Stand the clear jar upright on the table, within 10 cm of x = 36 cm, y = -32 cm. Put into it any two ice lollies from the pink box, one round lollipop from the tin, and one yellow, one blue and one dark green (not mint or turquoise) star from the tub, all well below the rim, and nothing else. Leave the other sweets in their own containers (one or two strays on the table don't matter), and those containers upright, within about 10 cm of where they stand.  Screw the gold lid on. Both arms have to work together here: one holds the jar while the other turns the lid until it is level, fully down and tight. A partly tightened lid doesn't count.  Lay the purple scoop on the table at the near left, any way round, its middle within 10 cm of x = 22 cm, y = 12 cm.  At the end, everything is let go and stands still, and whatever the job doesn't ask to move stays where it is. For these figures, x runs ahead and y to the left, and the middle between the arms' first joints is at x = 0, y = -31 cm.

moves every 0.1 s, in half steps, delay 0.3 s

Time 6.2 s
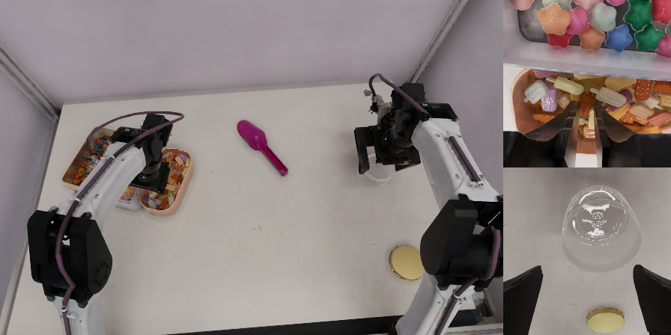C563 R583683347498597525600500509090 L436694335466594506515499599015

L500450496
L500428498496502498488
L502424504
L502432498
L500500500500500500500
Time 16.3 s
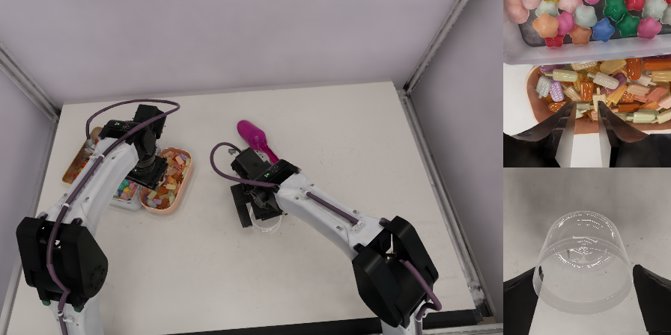C563 R511690317492597525595500532089 L435686337468594513534499594023

R687506425472544495500 L497546490494500499500
R675512424472540497500 L497542490494500499500
R665510425474538499500 L497542488494500499500
R663506424474536501500 L497542488494500499500
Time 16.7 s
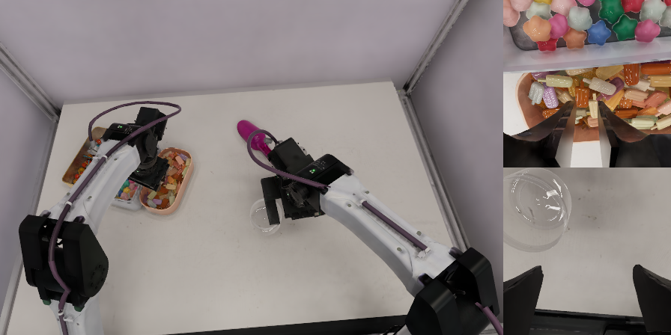C563 R535680311496597523599501514089 L435690337468594513534498594023

R663506422474534501500 L497544486492500501500
R663508420474530503500 L497538488492500501500
R660510416472528503500 L497534486492500499500
R643522420474522503500 L497528486494500499500
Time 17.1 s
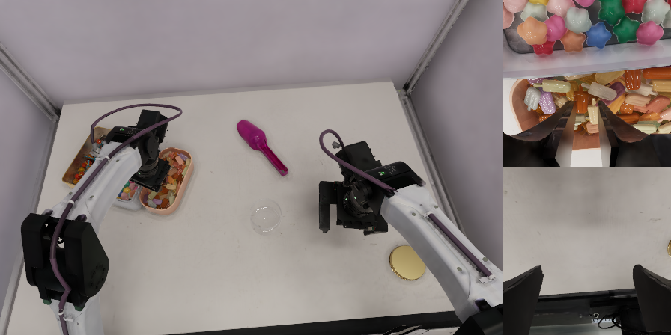C563 R559679304500599516600501491089 L435692337468594513534498594023

R624534426475518505500 L497522486
R570554441479504506500 L497522486494500499500
R528564461485496507500 L497522486494500499500
R495554475489488507500 L497518488
